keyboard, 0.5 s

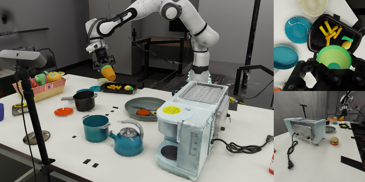R -192 428 1455, 29 95 -10, 94 -26 22, 80. Camera 555, 0 36 93, 100 0 0

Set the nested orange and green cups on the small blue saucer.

> a17 r7 w5 i15 e2 j5 x40
